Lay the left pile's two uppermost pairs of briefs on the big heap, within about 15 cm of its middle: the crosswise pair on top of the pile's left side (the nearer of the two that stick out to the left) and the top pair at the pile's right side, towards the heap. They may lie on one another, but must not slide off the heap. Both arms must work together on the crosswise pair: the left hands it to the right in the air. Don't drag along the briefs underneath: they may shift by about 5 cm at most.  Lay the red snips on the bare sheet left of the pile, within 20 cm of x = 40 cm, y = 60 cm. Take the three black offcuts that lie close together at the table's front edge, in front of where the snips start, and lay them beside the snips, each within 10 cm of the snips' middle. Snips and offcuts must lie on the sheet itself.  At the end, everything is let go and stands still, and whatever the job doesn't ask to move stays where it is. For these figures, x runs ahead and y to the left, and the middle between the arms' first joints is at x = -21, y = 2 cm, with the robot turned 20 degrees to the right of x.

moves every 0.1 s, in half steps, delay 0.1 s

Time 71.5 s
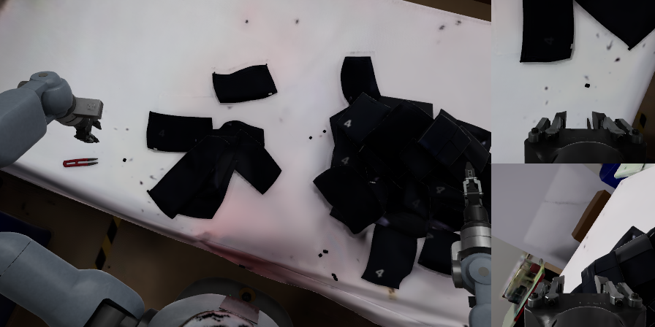C570 R652734333523531592542582462045e621701175 L401760371499599513488513401039e389633290

L711526544497542493500e604500595
L746554513490544487500e612520600
L773580472485546482500e619542600
L791598426480546478500e622562596
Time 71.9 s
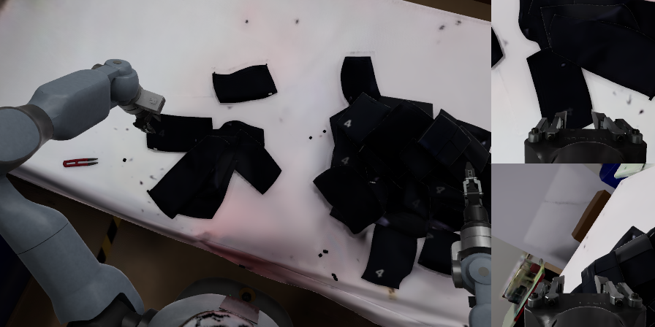C570 R652734333523531592542582462045e621701175 L451769374512599506459510409039e410635308

L798604377474544472500e622580585
L672562413483526483500e570554548
L664558393479524480500e567562540
L719564341469528471500e587590545
